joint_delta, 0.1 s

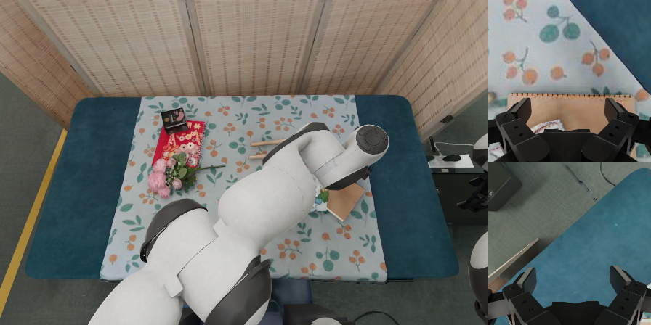R joints -22 18 -26 -119 12 135 32, 392 -681 152, 0 1 -100, -74 68 0, 84. L joints -42 53 -11 -75 17 143 -62, 525 -369 80, 21 -19 -96, -67 -74 0, 85. Camera 194 -26 878, 41 0 -91, -3 -100 -1

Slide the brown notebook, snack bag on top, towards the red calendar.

R500500500500500500500501 L497555504556506520507500
